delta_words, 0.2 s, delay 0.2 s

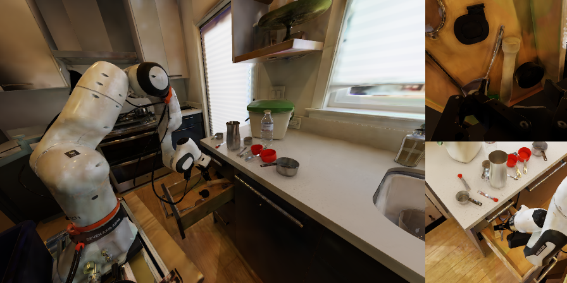R -74 564 724, 29 91 31, -15 -27 95, 88. Camera 379, -4 40 91, 100 9 0

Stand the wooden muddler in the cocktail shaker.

R right 1 down 20 away 10 tipnear 1 ccw 1 close 1
